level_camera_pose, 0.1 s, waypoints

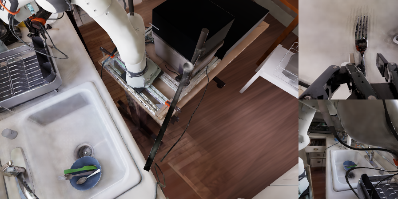R -658 861 820, 1 100 -6, -21 -6 -97, 40. Camera 918, 0 90 43, 100 0 0
R335715455501600494479494403040

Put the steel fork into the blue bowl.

R334716455501600494479494402040
